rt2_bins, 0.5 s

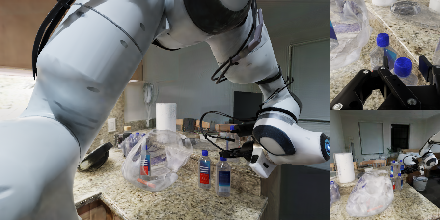R 646 -78 197, 46 82 -33, 87 -49 -1, 50. Camera -67 -265 435, 81 59 -7, 59 -81 -1

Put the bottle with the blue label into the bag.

0 131 134 123 128 128 129 111
